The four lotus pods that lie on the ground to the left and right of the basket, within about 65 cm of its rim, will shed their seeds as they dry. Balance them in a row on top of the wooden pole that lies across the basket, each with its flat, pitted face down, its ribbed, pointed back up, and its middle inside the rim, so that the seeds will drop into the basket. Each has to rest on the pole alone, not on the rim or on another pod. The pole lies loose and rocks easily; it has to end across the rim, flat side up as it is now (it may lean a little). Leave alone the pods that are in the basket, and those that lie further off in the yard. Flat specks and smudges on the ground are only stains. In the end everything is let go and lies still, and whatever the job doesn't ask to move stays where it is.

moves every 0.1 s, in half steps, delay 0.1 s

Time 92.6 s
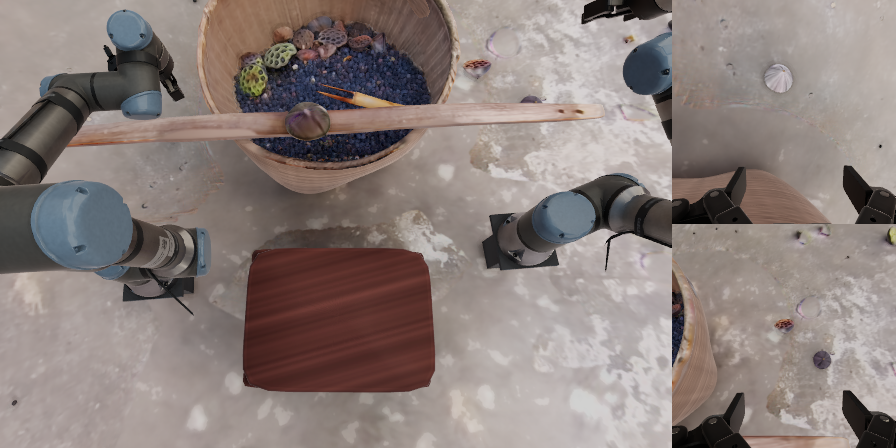C573 R641675417495588548600501508088 L387736425482594530444465575087

L428644539479380485500
L433638536483378490500
L437636533487376493500
L436644535494376498500
L434652537497376500500
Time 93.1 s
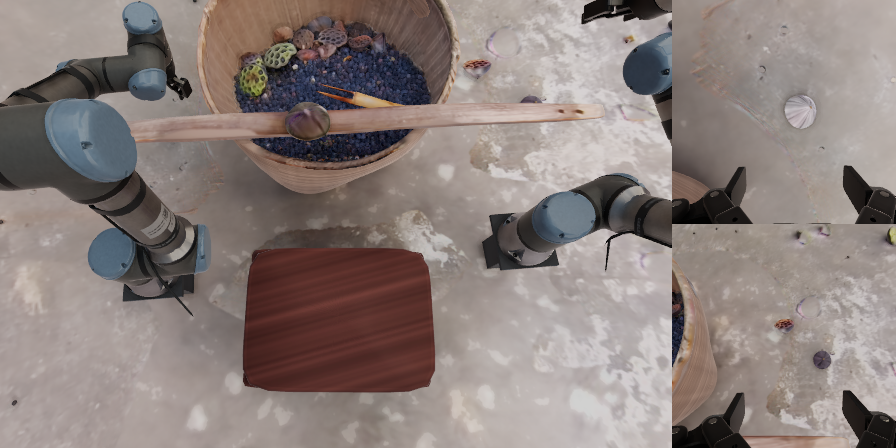C573 R641675417495588548600501508088 L378756430477597509410475536087

L428672539499386504500
L421688542501396506500
L419694541499420504500
L419694538499442502500
L427676529500462497500
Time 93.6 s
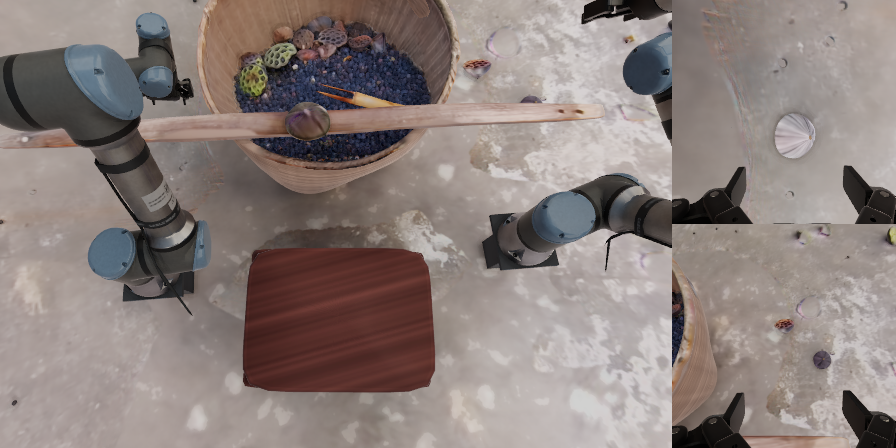C573 R641675417495588548600501508088 L366784437475597494406474479087

L438656522501478496500
L451622514503488495500
L464594509502492497500
L477562505
L486538502
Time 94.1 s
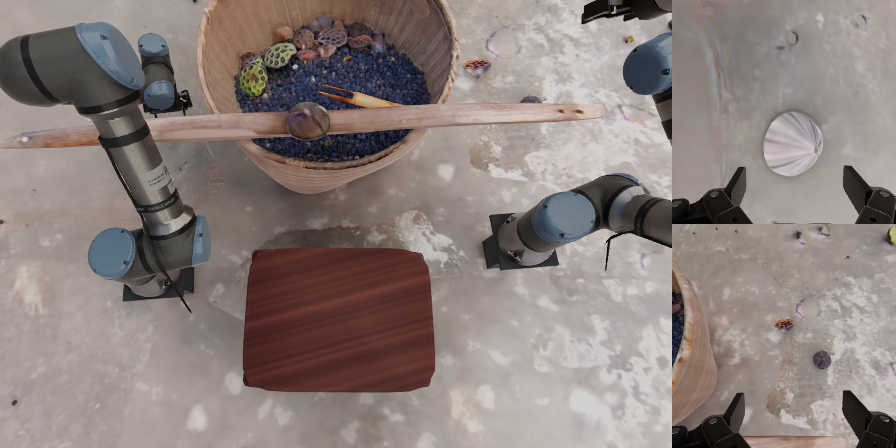C573 R641675417495588548600501508088 L359803439477597492408476470087

L492520501
L494510501
L496504502
hold
hold
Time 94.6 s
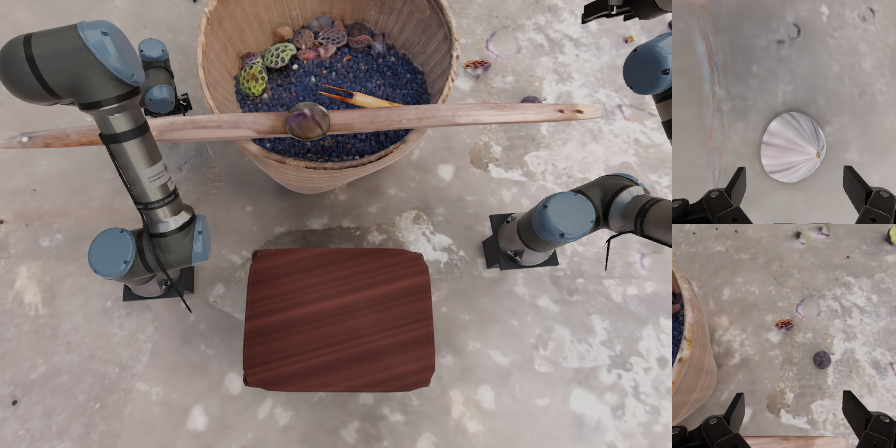C573 R641675417495588548600501508088 L357807439477597492408476469087

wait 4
L497518498
L491536496
L486560495
L480578493
L481576492
L483570493
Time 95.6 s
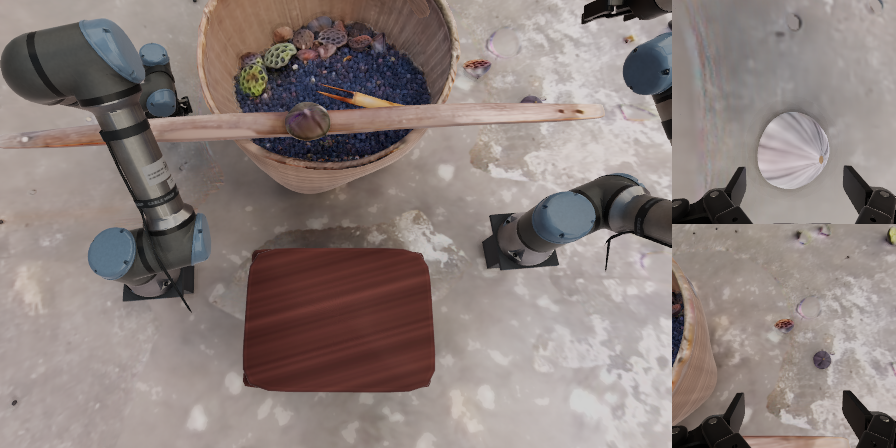C573 R641675417495588548600501508088 L355814439477597492408476469087

L489550495
L492532497
L496518499
L498508499
hold
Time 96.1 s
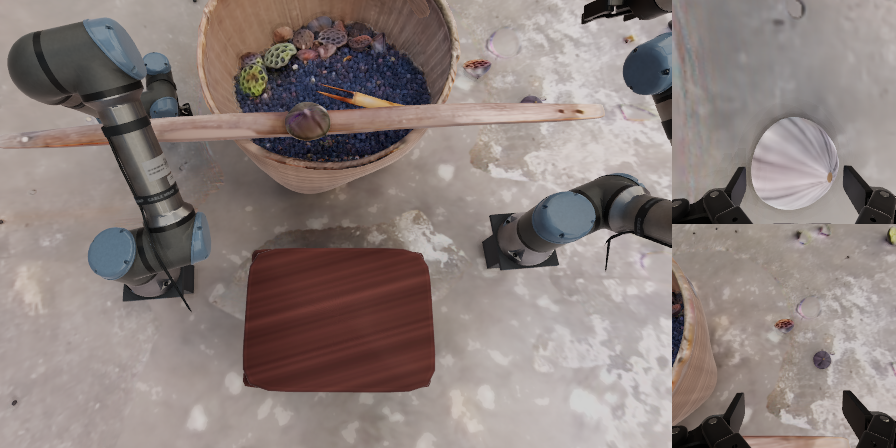C573 R641675417495588548600501508088 L354820438477597492408476469087

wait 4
L500500500
L500502500
L500504500
L499506502
L499506502
L498506499
L497506500
L497508500
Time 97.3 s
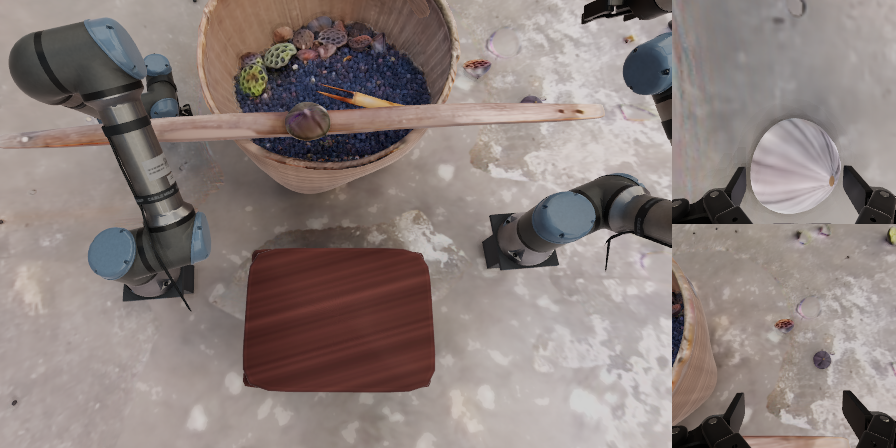C573 R641675417495588548600501508088 L354821438477597492408476469087

L497508500
L497508500
L497506500
L498504499
L500504500
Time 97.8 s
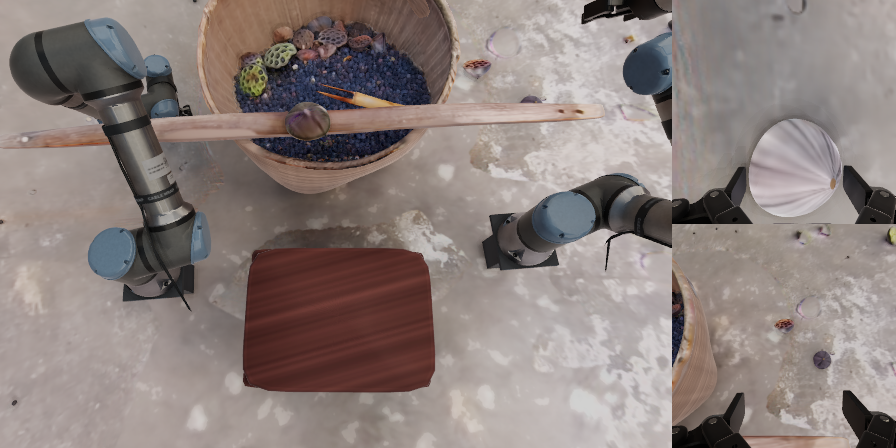C573 R641675417495588548600501508088 L353822438477597492408476469087

hold
L500504500
L500504500
L500504500
L500504500
L498504499
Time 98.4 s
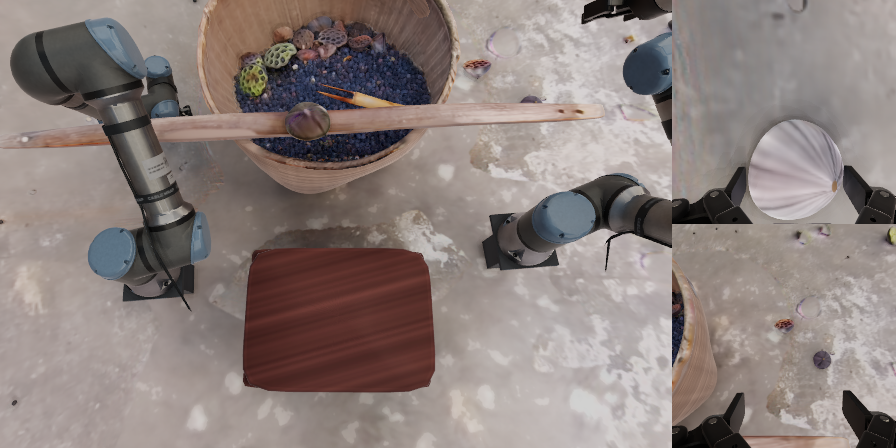C573 R641675417495588548600501508088 L353823438477597492408476469087

L497504500
hold
L499504502
L500504500
hold
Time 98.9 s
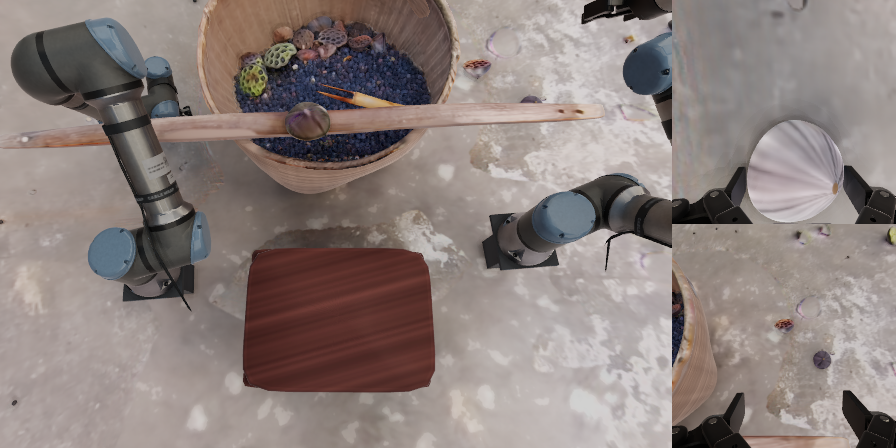C573 R641675417495588548600501508088 L353824438477597492408476469087

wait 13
L499500502
hold
hold
hold
hold
hold
hold
hold
hold
L500502497500500500493
L500502497500500500493
L501502498500500500493
L501500498
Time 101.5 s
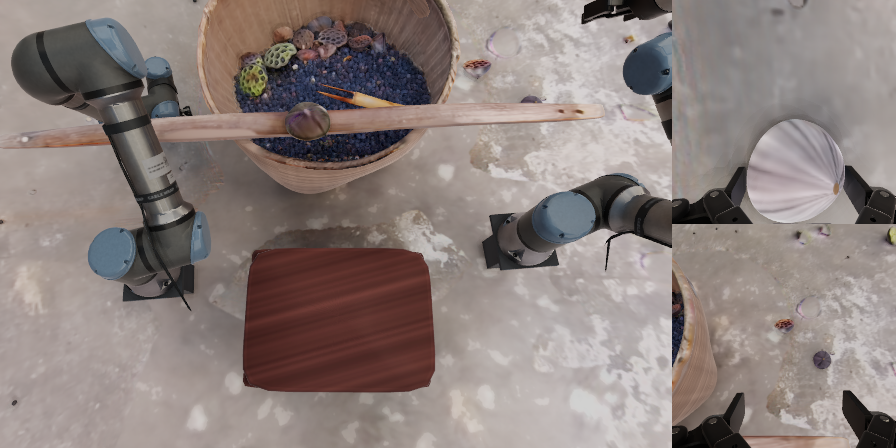C573 R641675417495588548600501508088 L353824439477597492408476469081

hold
L505494493
L503494495
L503494495
L502496497
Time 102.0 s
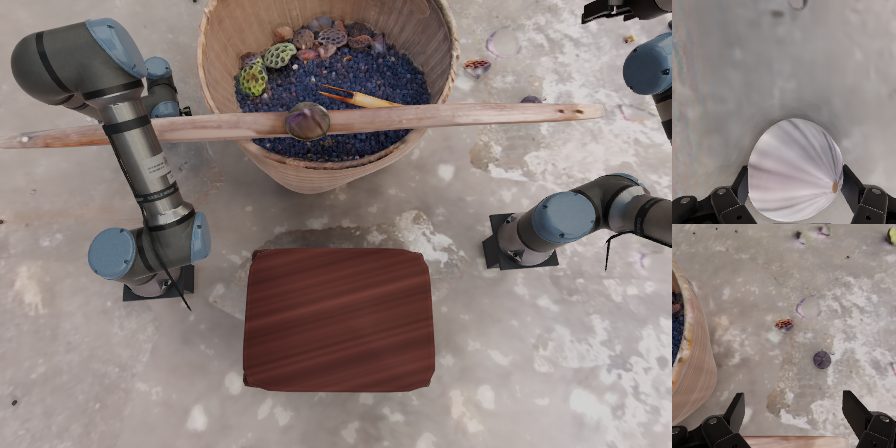C573 R641675417495588548600501508088 L353824438478597492408476469080

L502496501
L502496501
L502496501500500500495
L502498501500500500495
L500500500500500500495
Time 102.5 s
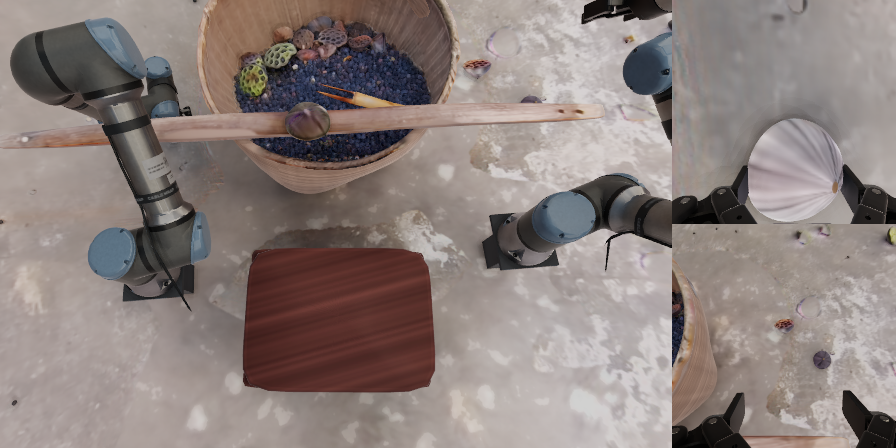C573 R641675417495588548600501508088 L353823438477597492408476469080

hold
hold
hold
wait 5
L500502500500500500460
L500502500500500500460
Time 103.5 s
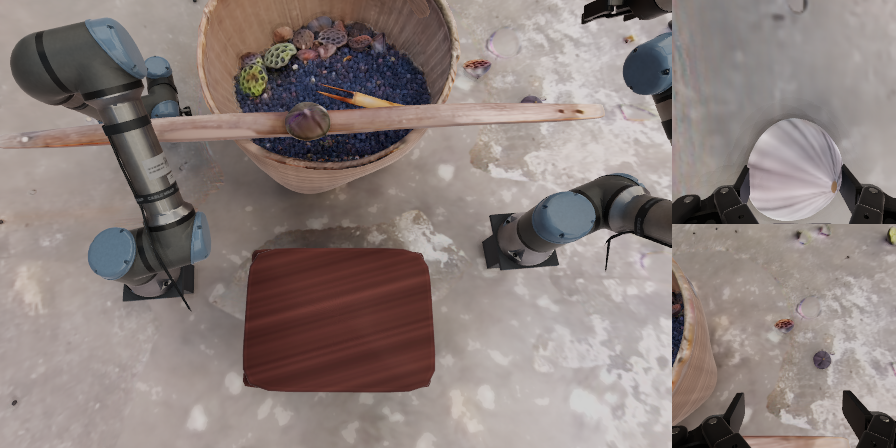C573 R641675417495588548600501508088 L353823438477597492408476469077

L500502500500500500460
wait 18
L500494500
L500486500
L500474500
L500462500
L500466500
L500474500
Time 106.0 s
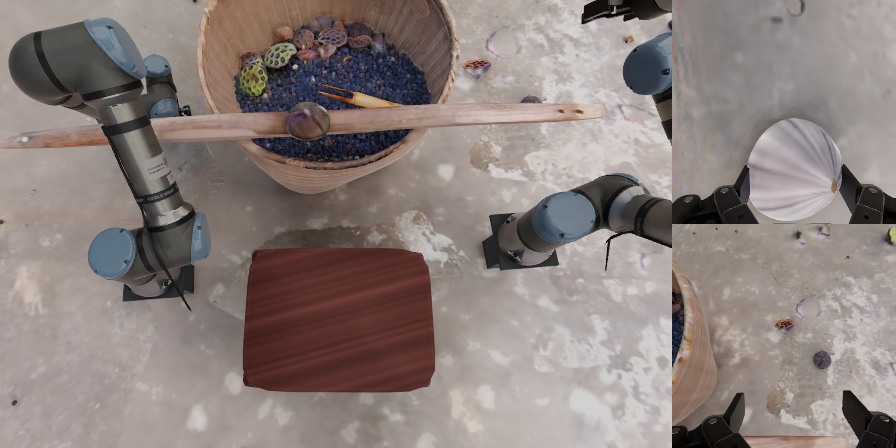C573 R641675417495588548600501508088 L353820438477597492408476469077

L500484500
L501492498
L501496498
hold
hold
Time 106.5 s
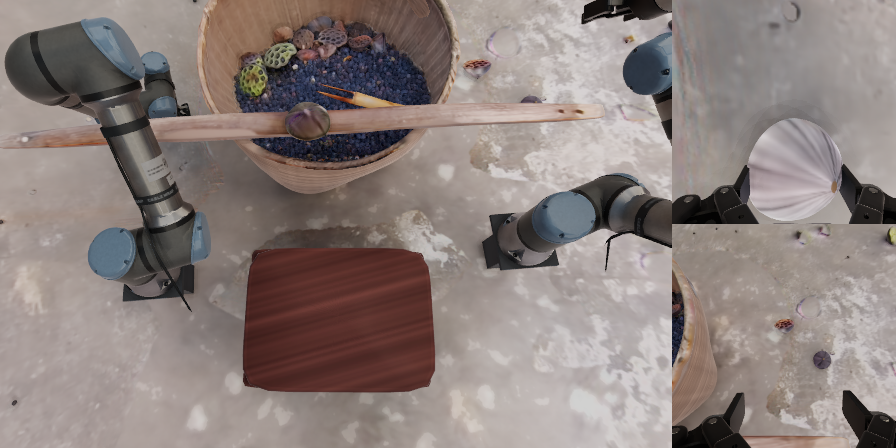C573 R641675417495588548600501508088 L353818438477597492408476469077

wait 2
L500482500497502500490
L501462498494504501490
L510420493486514502490
L518386486478524504490
L531346473472538505490
L541316460468550504490
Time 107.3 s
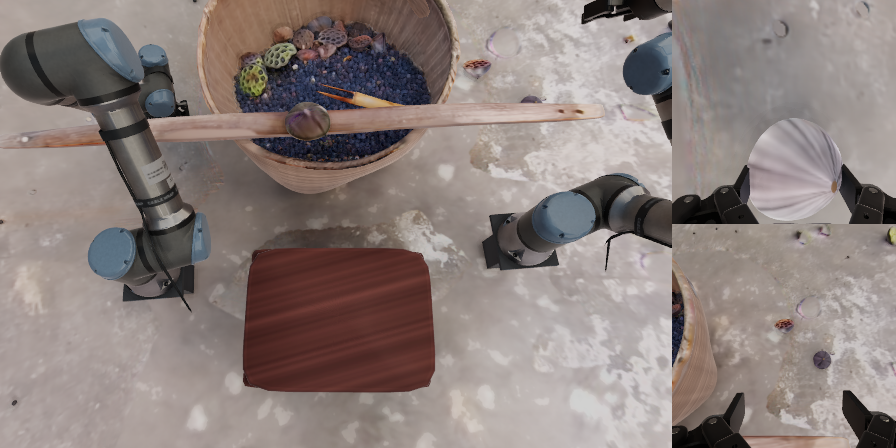C573 R641675417495588548600501508088 L355808436476596487406473477077

L550296450468560504490
L556284442469566502490
L561280435472568502490
L563280432474570501490
L567282427479570502490
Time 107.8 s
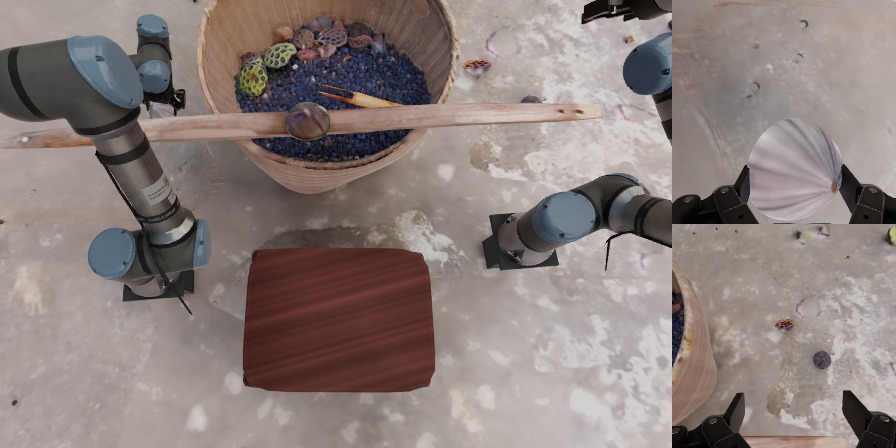C573 R641675417495588548600501508088 L362780430470593481405471508077

L570282427482572502490
L574284425485570504490
L578286425489570505490
L585290426494568505490
L590292426498566506490
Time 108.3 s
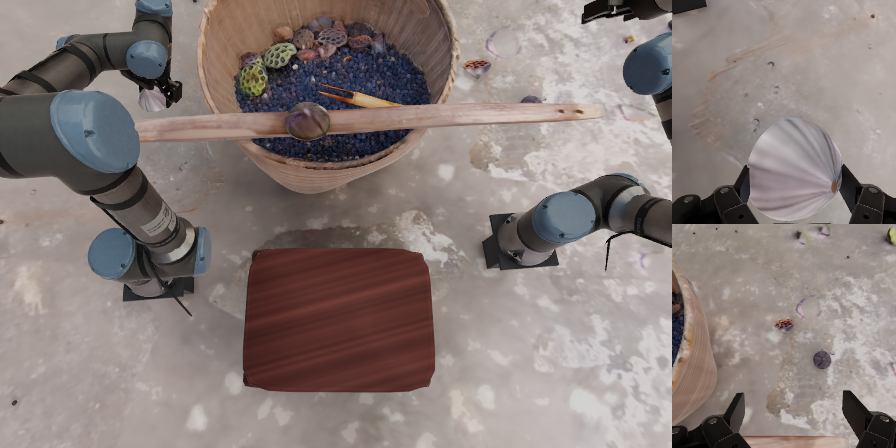C573 R641675417495588548600501508088 L373747419462591485415472545077

L600296429505564506490
L608300428509562504490
L623310428514560500490
L636318427518560498490
L656338427519560491490
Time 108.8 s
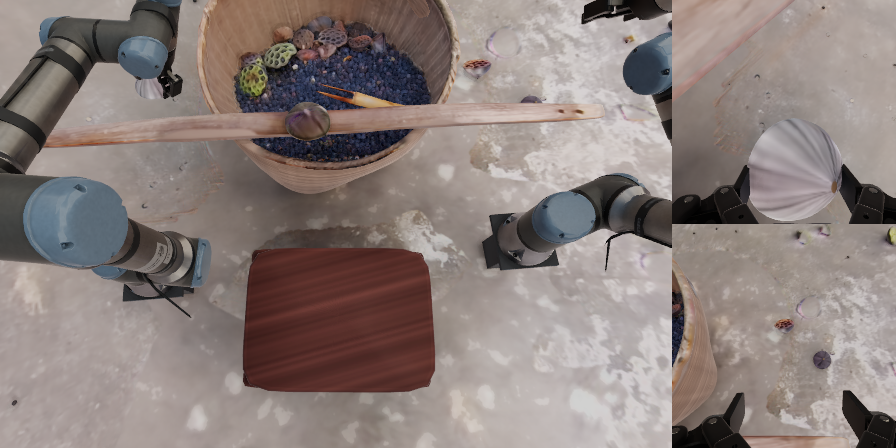C573 R641675417495588548600501508088 L390714407457590503437468571077

L671354426519562487490
L689384421514564480490
L703408419510566475490
L710442412504566473490
L717468407498566472490
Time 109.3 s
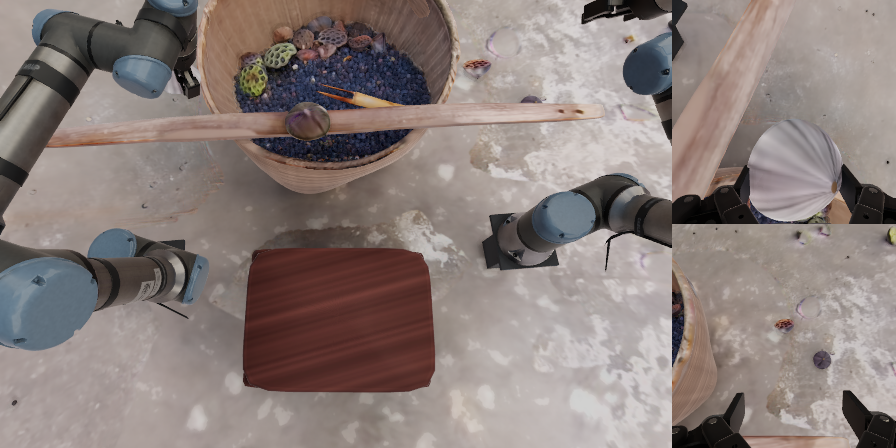C573 R641675417495588548600501508088 L418696396470593523460466585077

L708496405495562472490
L698516406493560473490
L671532416490550476490
L644546426490544480490
L607550444492532487490
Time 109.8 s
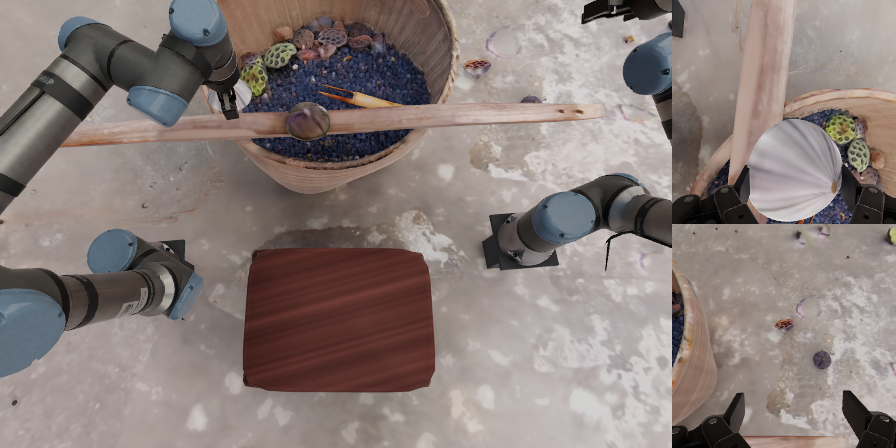C573 R641675417495588548600501508088 L447696383491596526483473595077

L576548459494522491490
L547536475496514495490
L528524485498508496490
L515514493
L508508496
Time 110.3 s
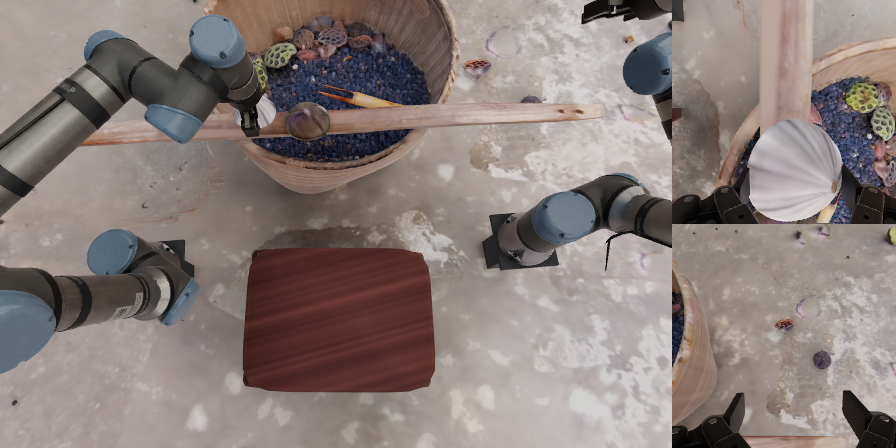C573 R641675417495588548600501508088 L456702378497597524491476597077

L506504499
L503504500
hold
hold
hold
hold
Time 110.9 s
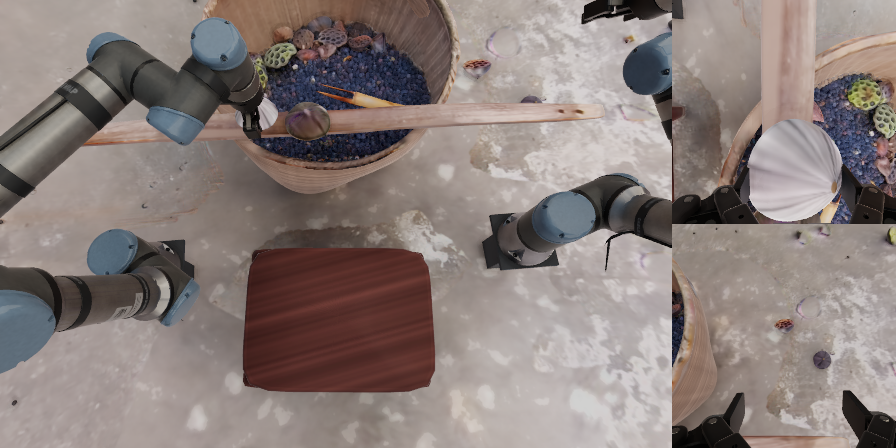C573 R641675417495588548600501508088 L456703377498597524492476597077

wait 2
L498510503
L497522508
L496536509
L495544514
L496544509
L497542508
L498532503
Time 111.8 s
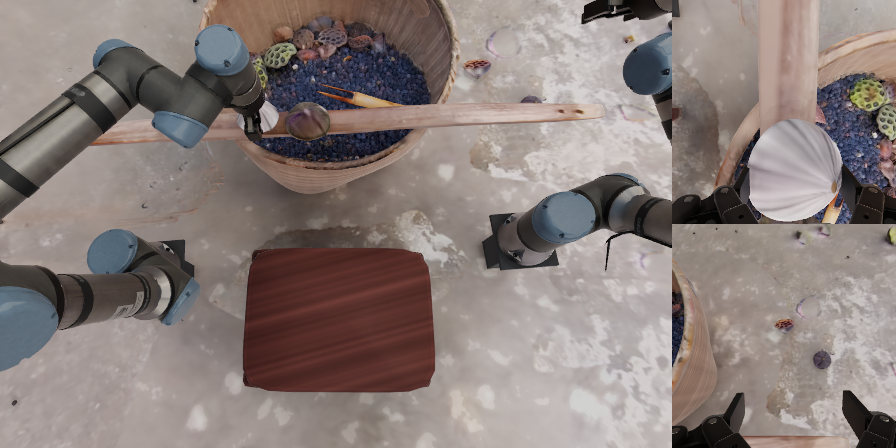C573 R641675417495588548600501508088 L456708379498597524492476597077

L498522503
L499514502500500500514
L499508502500500500510
L499504502500500500510
L499500502500500500510
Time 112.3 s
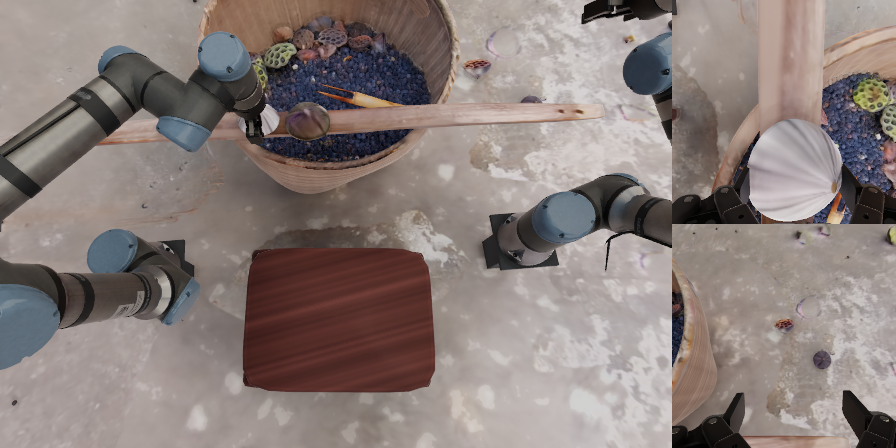C573 R641675417495588548600501508088 L456711379498597524492476597078

L499500502500500500508
hold
hold
hold
R500516510497504500500 L501486496
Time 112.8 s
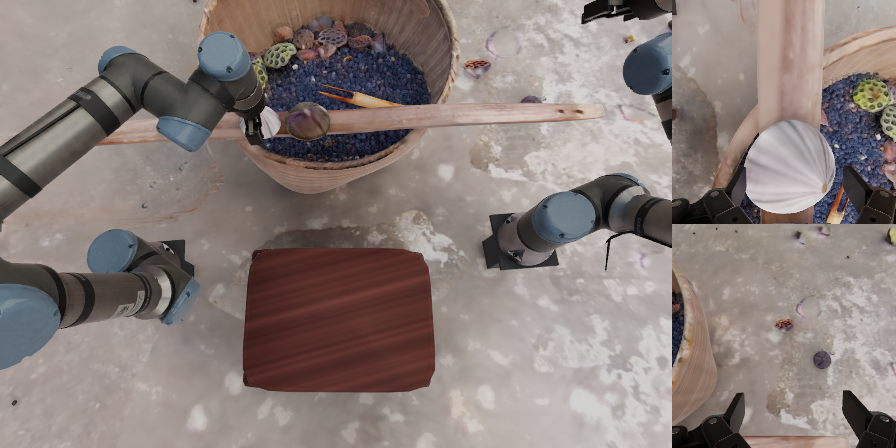C573 R641675417495588548600501508088 L456711379498597524492476597086

R498532520493510503500 L500472493
R497566542488520506500 L501454488
R495596563481530509500 L503438485
R492632583479540512500 L504422481
R492658600475548514500 L502408480
R491678609476554517500 L503378468
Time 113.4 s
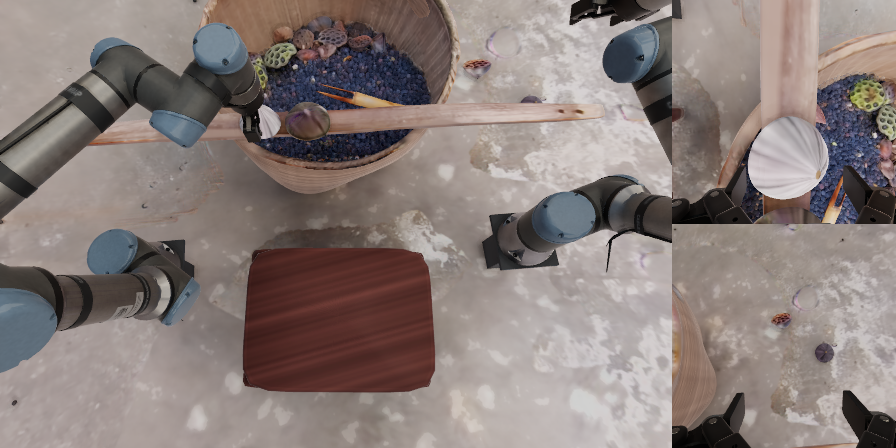C573 R640688426498591541600505494088 L456703377498597524492476597086

R491690616476556520500 L504352456499500502500
R491698619478558521500 L507324439
R493700620480560520500 L508304424498498503500
R493702620484560523500 L506302416
R493704620488560523500 L506304413
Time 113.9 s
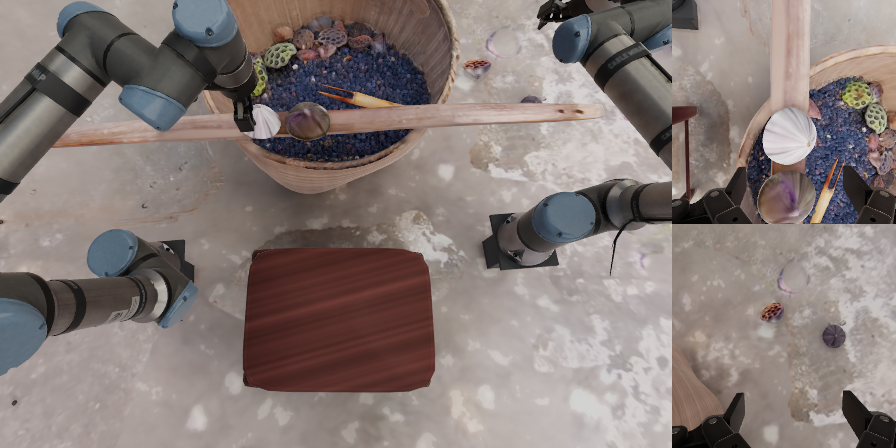C573 R639713442499595532594512467088 L457682371497597523492477597087

R491704619493560524500 L504328419500500500500
R491704619495560524500 L504348426
R491704619497560525500 L502382442502502497500
R492704617500560527500 L503408455
R492706617503560527500 L501440471
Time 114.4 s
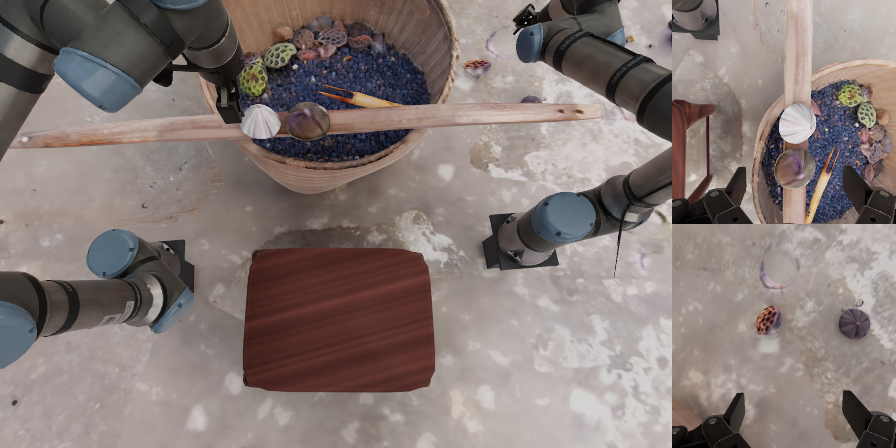C573 R637744461496596528576521439088 L458657360497597523492477597087

R491704619506560529500 L501464481
R492704617511560530500 L500480490
R491704616512558531500 L501490496
R491696609513554529500 L500494497
R491688602513550529500
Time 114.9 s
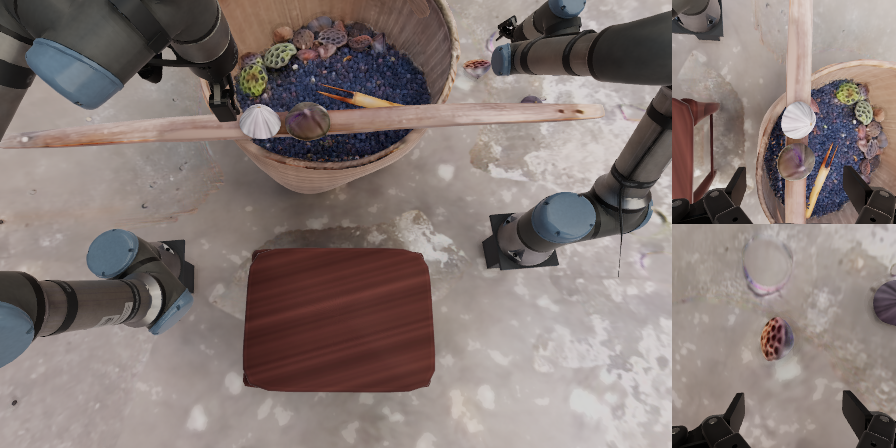C573 R636777480491593535547535419088 L458651357498597524492476597087

R493666586513540524500
R492646573512532521500
R493614554510522514500
R495588541507516510500
R497558525504510505500
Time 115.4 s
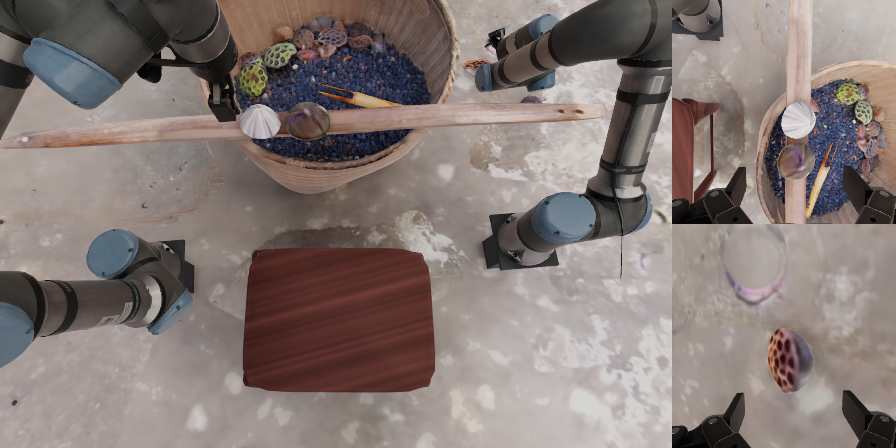C573 R635799492488590542528544415088 L458651357498597524492476597087

R498536516502506504500
R500520507
R499510504
R500506503
hold
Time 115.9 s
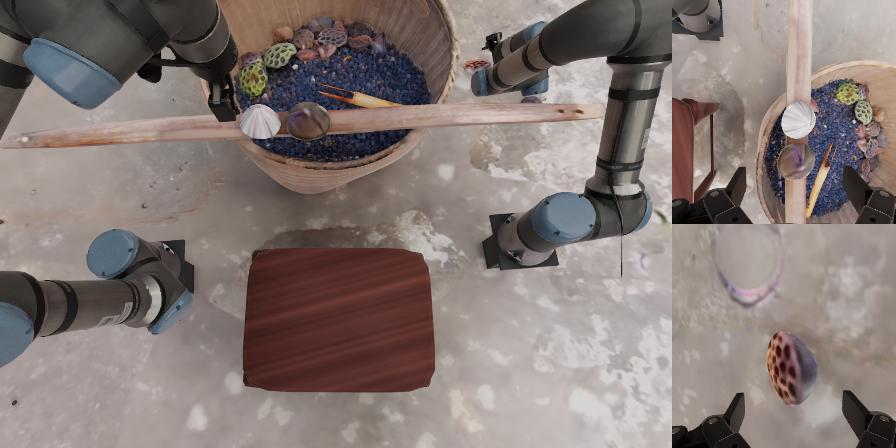C573 R634804494488589543525545414088 L458651357498597524492476597087

hold
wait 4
R501518506500494500500
R502540511502490501500
R503566520503488500500
R501586526503488500500
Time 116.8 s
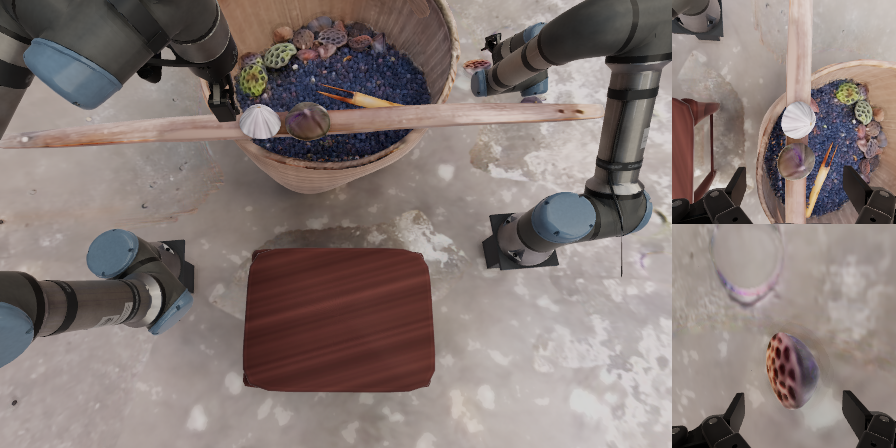C573 R634806495487589543526545415088 L458651357498597524492476597087

R499584526503490500488
R497576525502494501488
R497554518502496501460
R497536510500498500460
R498520506500498500460
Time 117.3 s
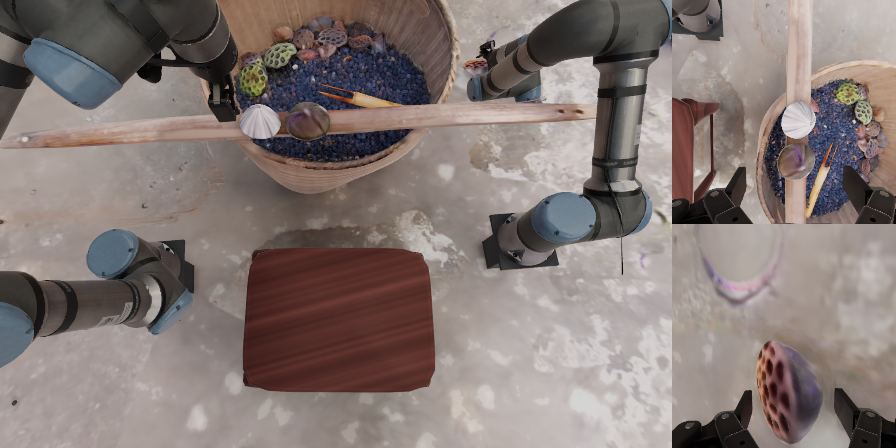C573 R634818498484589544530547417075 L458651357498597524492476597087

R498510503500500500460
R499504502500500500460
R500502500500500500460
R500502500500500500460
R500502500500500500460
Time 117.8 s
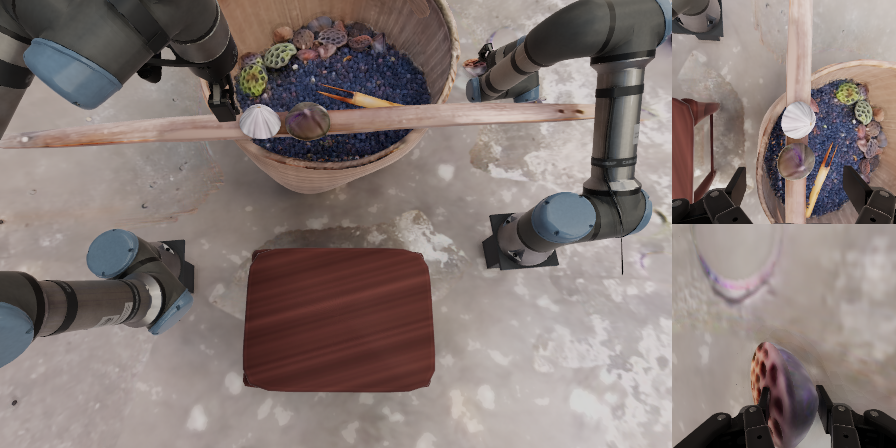C573 R634819499484588544530547417046 L458651357498597524492476597087

R500482497500500500460
R501464496
R495426487497504505490
R488388479496510509490
R478350465493518517490
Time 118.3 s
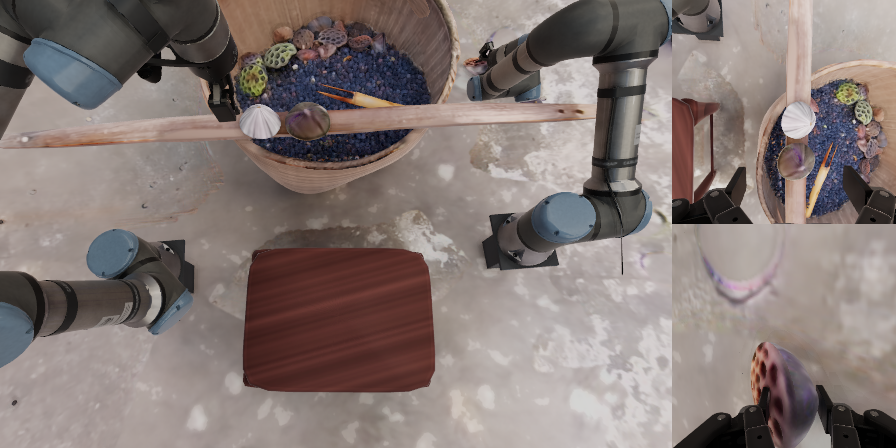C573 R634814498484589543529546416046 L458651357498597524492476597087

R468322452491526523490
R459302441490532527490
R452290433490536532490
R446286427490540535490
R444286423492540536490
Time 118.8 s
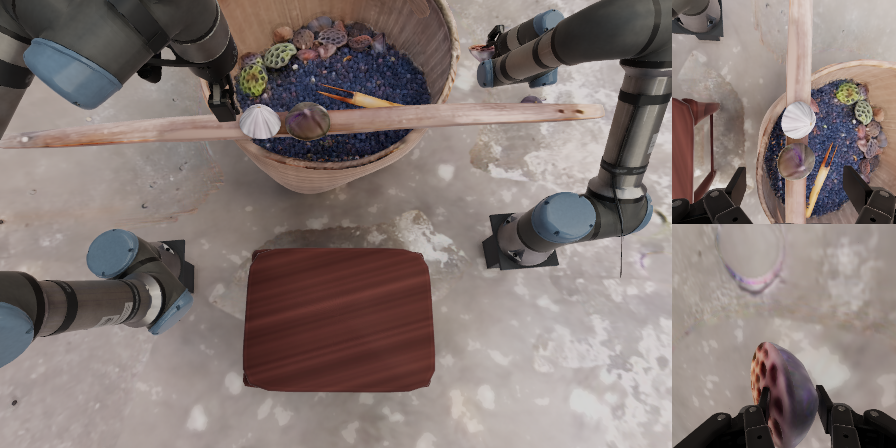C573 R629789492479588542512545412046 L458651357498597524492476597087

R441286418495542538490
R440288415496542539490
R437290413500542542490
R435292409501540543490
R430294406505540545490
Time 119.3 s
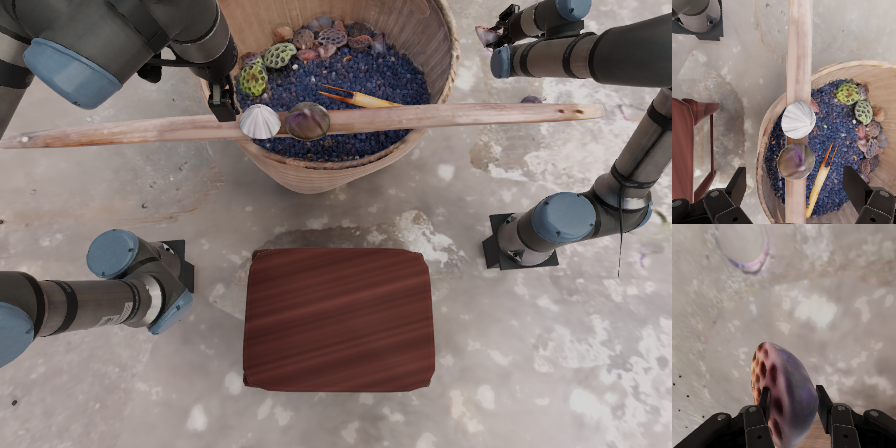C573 R620754479471584546481542411045 L458651357498597524492476597087

R427298403506538546490
R422302400508536550490
R418304397509534553490
R410312392505530558490
R403316389505528562490
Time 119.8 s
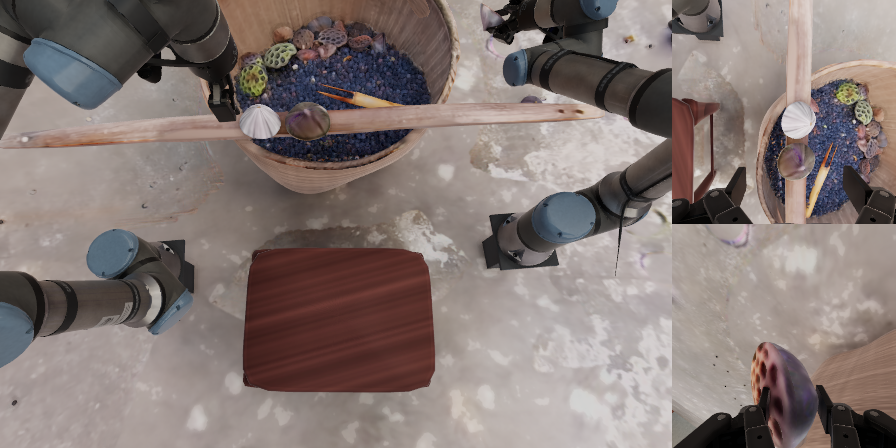C573 R609727466462574555456538418045 L458651357498597524492476597087

R390328382497524566490
R378340378492518570490
R363360372479514571490
R351376369470508572490
R339398365457504570490
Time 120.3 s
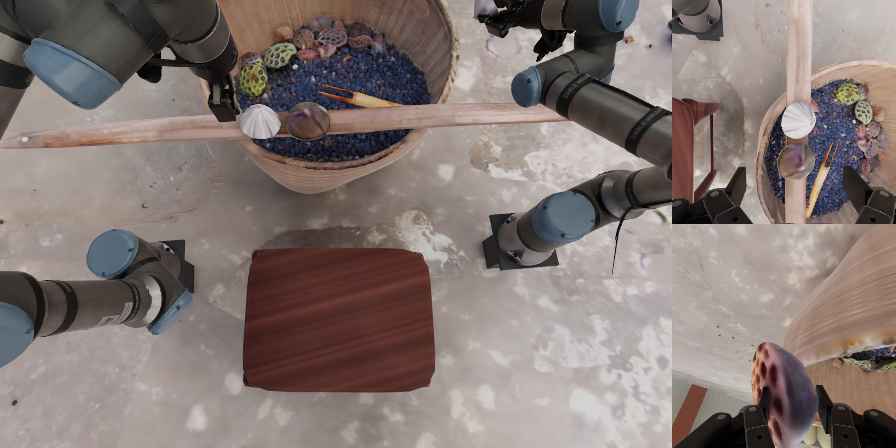C573 R592701449445559559437517424045 L458651357498597524492476597087

R331412362448502569490
R325428360439498565490
R322440358430496560490
R318450355423494553490
R317458354418494549490
